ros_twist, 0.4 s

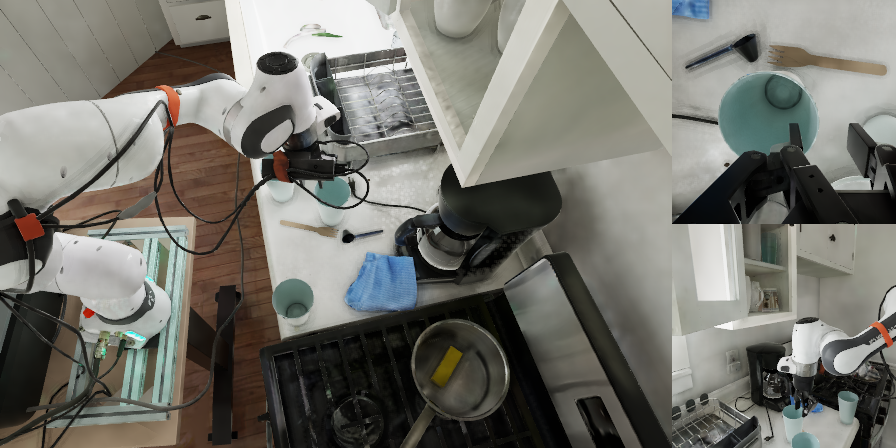R 449 211 166, 12 -5 -99, -98 16 -13, 40. Camera 457 -324 1017, 4 45 -89, 100 -7 1

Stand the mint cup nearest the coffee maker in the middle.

twist: {linear: {x: 0.001, y: -0.001, z: 0.000}, angular: {x: 0.02, y: -0.01, z: -0.02}}
gripper: {position: 0.039}
